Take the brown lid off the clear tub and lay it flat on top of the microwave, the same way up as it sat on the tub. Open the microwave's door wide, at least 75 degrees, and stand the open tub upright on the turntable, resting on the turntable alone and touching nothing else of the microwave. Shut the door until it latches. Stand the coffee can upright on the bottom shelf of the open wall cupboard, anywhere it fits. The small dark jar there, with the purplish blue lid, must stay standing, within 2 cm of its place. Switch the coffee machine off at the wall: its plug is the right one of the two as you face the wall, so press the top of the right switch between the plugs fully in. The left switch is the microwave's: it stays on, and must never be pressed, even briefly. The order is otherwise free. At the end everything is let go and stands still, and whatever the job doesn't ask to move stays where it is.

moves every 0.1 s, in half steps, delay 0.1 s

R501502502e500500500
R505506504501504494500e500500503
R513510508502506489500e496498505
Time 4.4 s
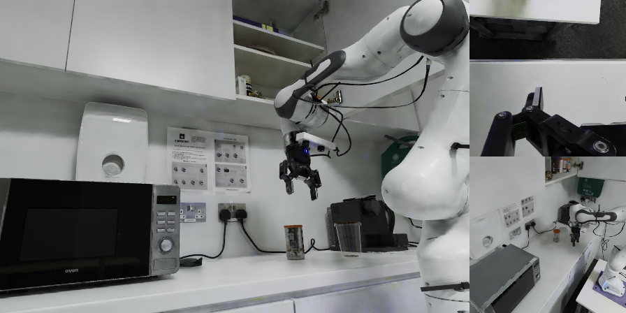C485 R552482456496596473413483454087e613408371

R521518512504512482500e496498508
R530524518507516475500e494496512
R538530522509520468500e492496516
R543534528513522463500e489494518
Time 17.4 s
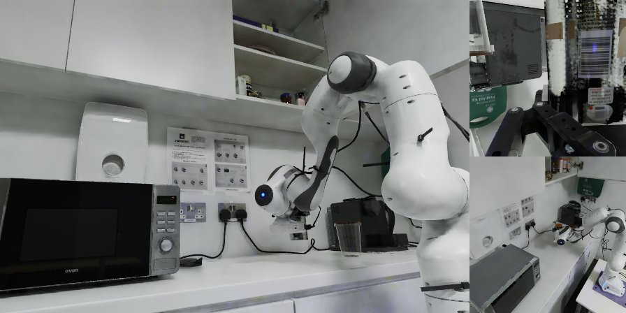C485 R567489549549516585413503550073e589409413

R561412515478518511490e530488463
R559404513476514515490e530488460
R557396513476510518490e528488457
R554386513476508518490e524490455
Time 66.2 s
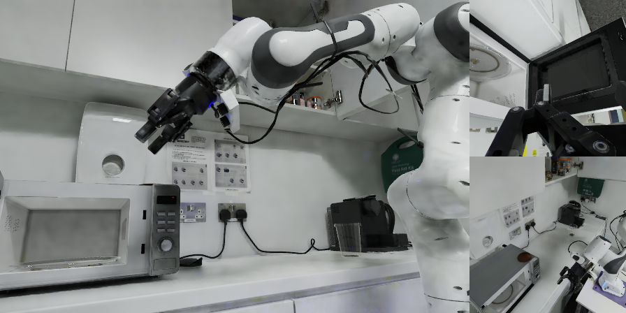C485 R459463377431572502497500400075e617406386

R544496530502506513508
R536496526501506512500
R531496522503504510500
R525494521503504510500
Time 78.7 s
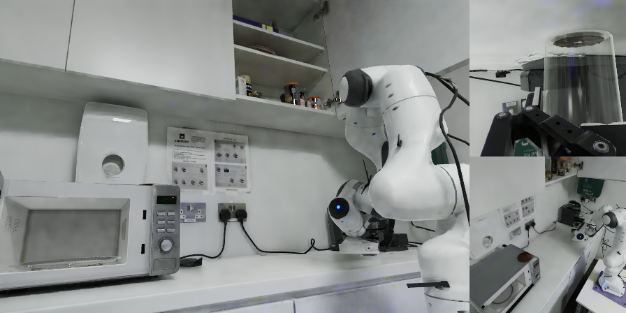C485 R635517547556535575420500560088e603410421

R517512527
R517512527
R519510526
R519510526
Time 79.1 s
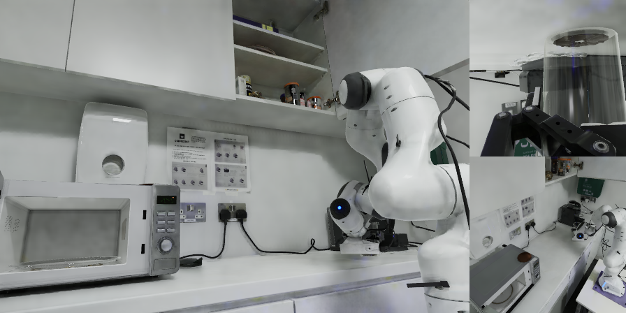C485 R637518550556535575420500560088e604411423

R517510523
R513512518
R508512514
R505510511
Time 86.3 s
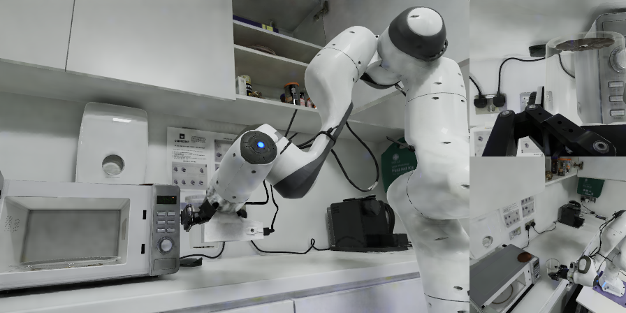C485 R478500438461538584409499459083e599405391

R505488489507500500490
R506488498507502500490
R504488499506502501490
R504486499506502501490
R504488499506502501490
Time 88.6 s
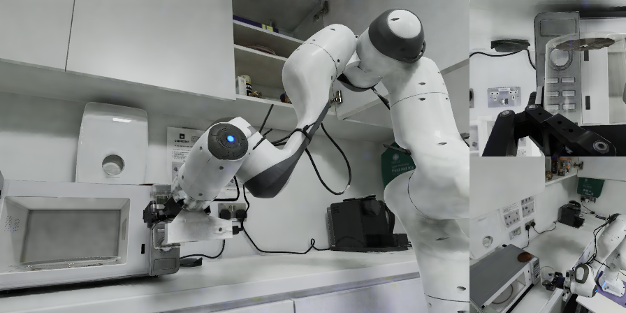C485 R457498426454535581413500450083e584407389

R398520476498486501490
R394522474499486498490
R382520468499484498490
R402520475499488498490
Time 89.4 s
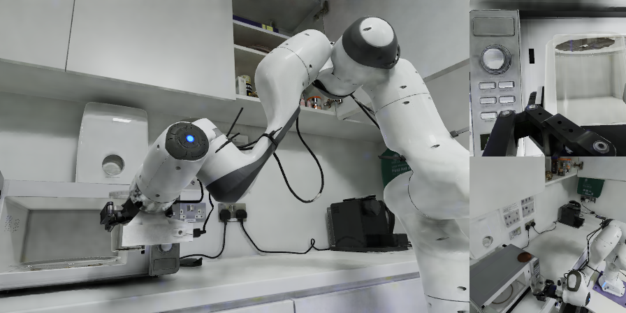C485 R436499419447535577418500443083e568412389

R373524506499486498490
R383524514497488500490
R384526531498488501490
R384526545498488501490
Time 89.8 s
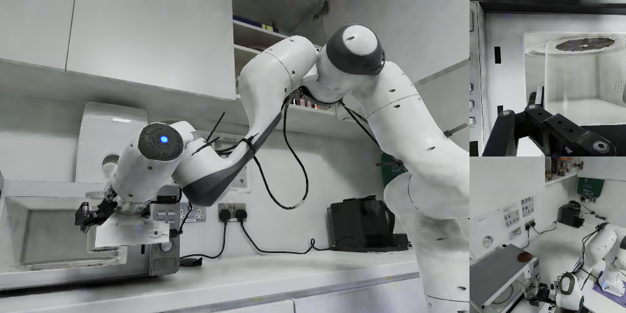C485 R424499418444536575420500440083e561416389

R393524546500490500490
R397524559500492500490
R399524565500492500490
R399524569498492501490
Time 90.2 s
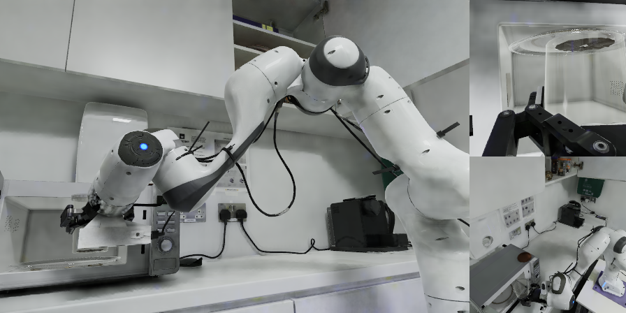C485 R412499425443535574421500438083e553422391

R400524576498492501490
R399520596
R500500500500500500490
R500500500
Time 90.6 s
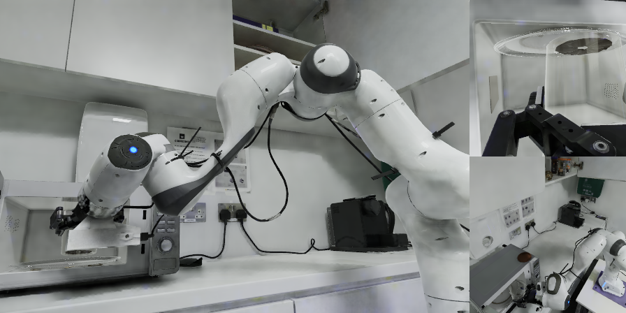C485 R406500425441536572423500437083e549425392

R511500495
R510504497
R512510499
R510514503
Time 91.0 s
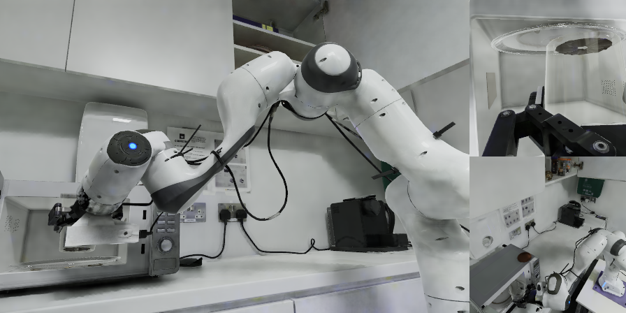C485 R406498423440536572423499436083e549425391

R509516506
R509516506
R508514507
R506512505
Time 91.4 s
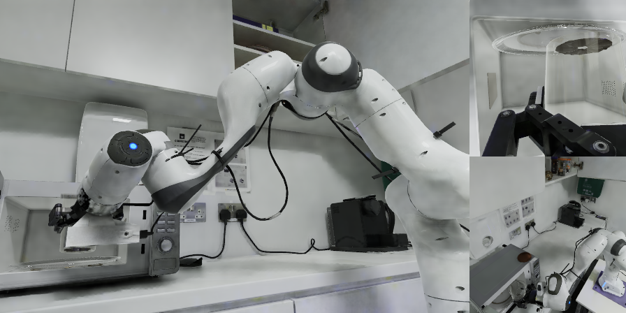C485 R407499423441536572423500436083e550424391

R504508505
R501504504
R501502504
hold
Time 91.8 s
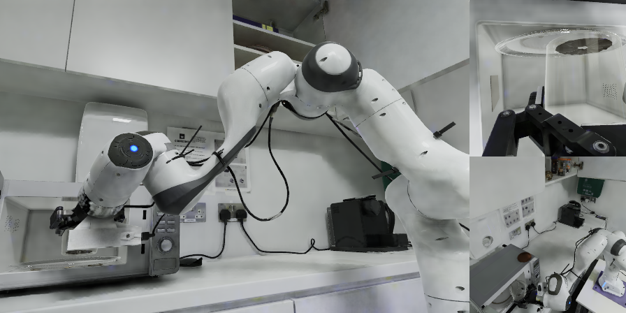C485 R407500424441536572423501437083e550424391

hold
hold
hold
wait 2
R499510496493498498490
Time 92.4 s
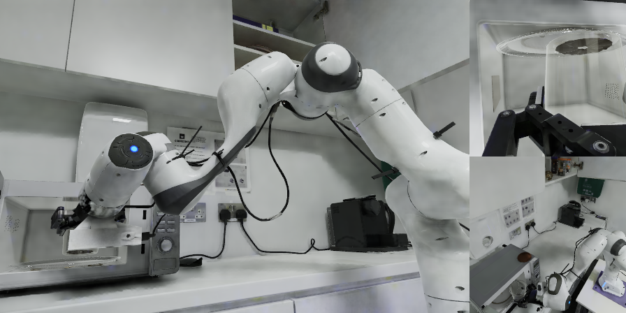C485 R407500424441536572422500437083e550424391

R501520494487496492490
R491522504486496491490
R479518518489494488490
R462510536494494492490
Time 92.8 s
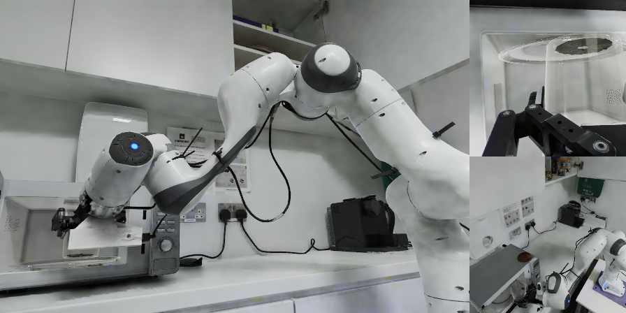C485 R408502425443541571422498438083e549425392

R444506546496494495490
R431506551499494496490
R423512551499494496490
R419514552500494497490
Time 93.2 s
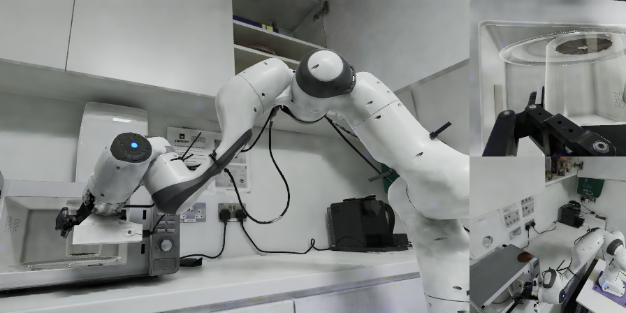C485 R405502432443544570422499438083e548426395

R418514550500494497490
R430512536500494497490
R435512530502494499490
R439510525502494499490
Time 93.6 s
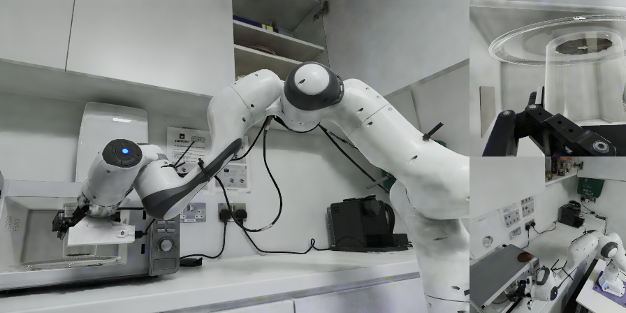C485 R399502439444544570422499438083e543431398

R443510524502492499490
R448510521502492499490
R454512519502494499490
R456514515500494497490
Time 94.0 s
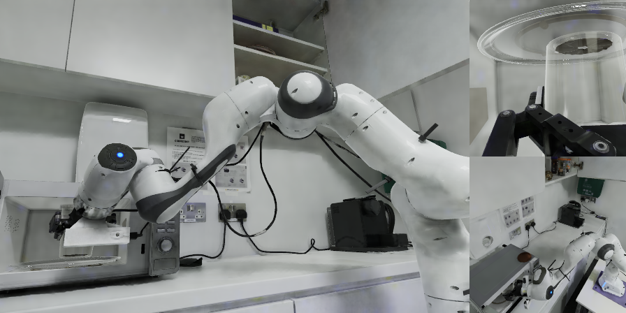C485 R394503443443544570422498437083e540435400

R458516511500494497490
R460518510502494499490
R461518511502494499490
R464516509502494499490
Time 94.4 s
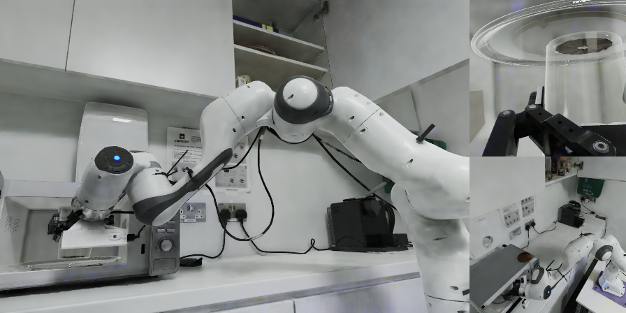C485 R392504445444544570422498438083e538437401

R468512506502492499490
R471510501502492499490
R473508500503492498490
R474506499503494498490
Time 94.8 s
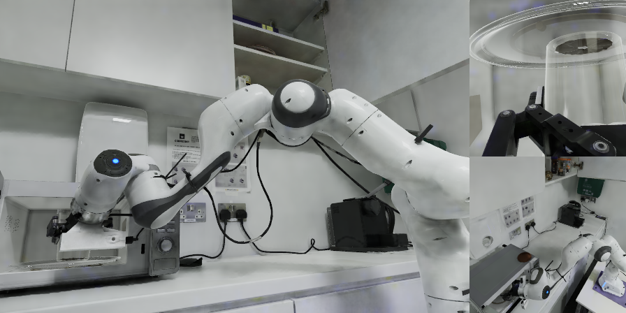C485 R391505446443544569422498438083e537439402

R474506499503494498490
R477506499
R483506500
R490502500
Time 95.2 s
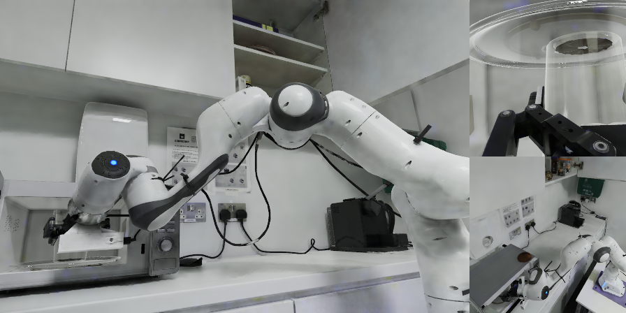C485 R389506446442544569423499436083e536440402

hold
hold
R503496498
R504498499
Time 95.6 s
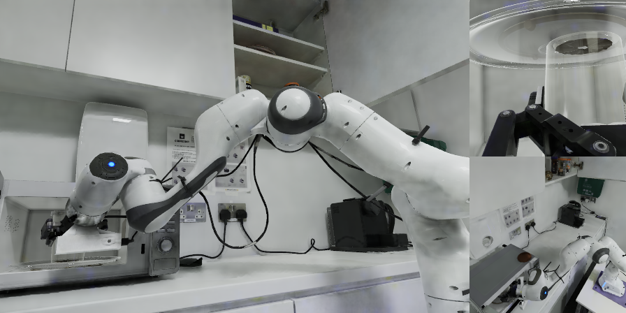C485 R388506447442544568424500435083e535442402

R506500498
R506500498
R506500498
R506500498
R506500498
R504500499
R506500501
R506504501
R506510501
R504514499
R504516499
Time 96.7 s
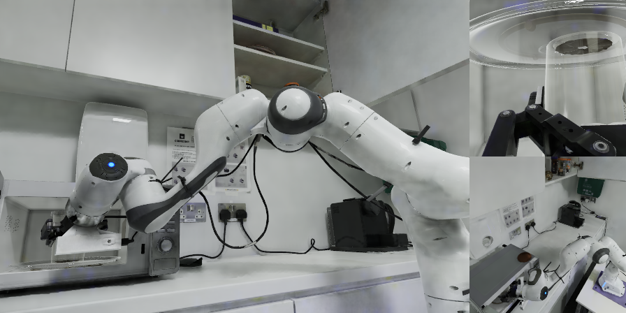C485 R388507446442544569424500435083e535442402

R503512498
R502508499
R499504498
R499504498
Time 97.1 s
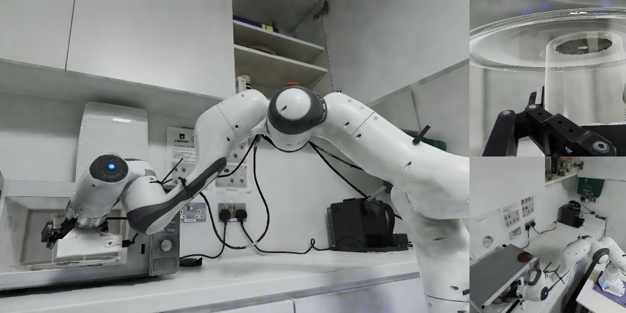C485 R388508446442545569424501435083e535442402

R499504498
R499504498
R499504498
hold
hold
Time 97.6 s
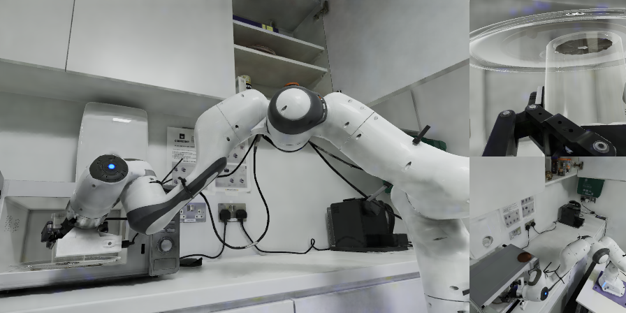C485 R388508446442544569423500436083e535442402

hold
hold
hold
hold
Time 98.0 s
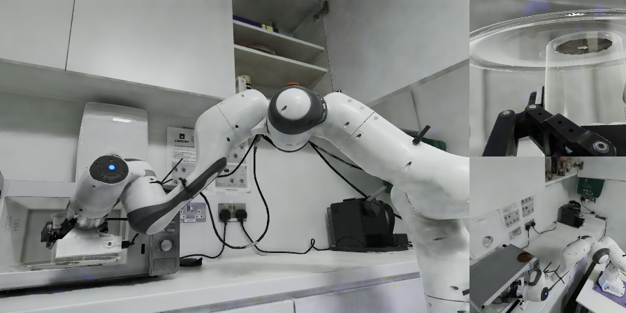C485 R388508446442544569424500436083e535442402

R500504500500500500514
R500504500500500500505
R500504500500500500505
hold
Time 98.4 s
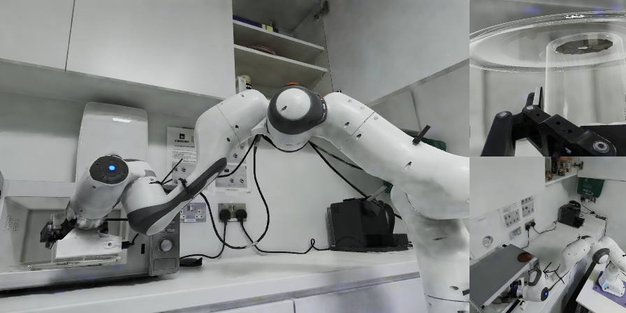C485 R388509446442544569424500436087e535442402

R498494501
R497488502
R497486502
R497486502
R497488502
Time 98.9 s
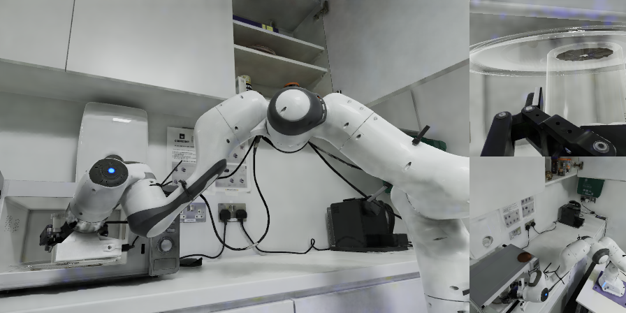C485 R388510446442544569423500436088e535443402

R500490503
R509494496
R519496489
R529498482
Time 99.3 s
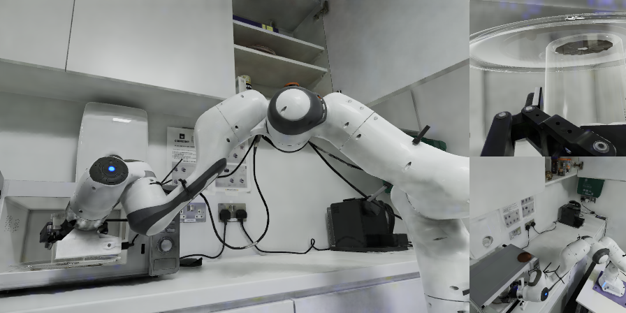C485 R388508446442544569424500436088e535442402

R539502476
R550500463
R558500455
R569496439
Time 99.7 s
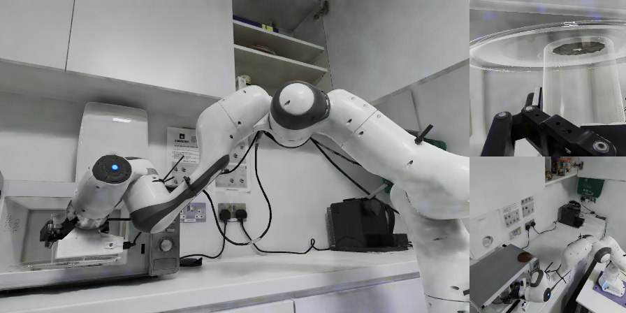C485 R390508442441543568424499435088e537439400

R579492432
R569494449
R574490448
R576488444
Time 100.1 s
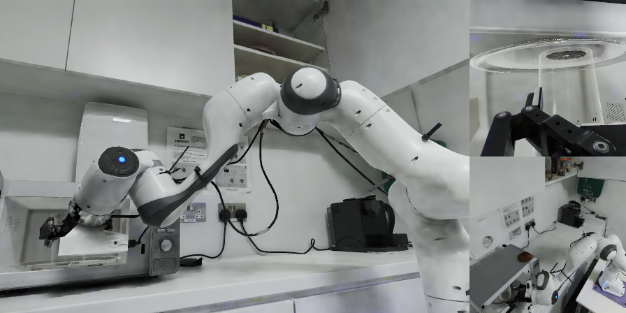C485 R396507433440544567425498434088e541433396

R578488440502504496500
R581480435502500496483
R583472434500496497483
R579470439500494497485
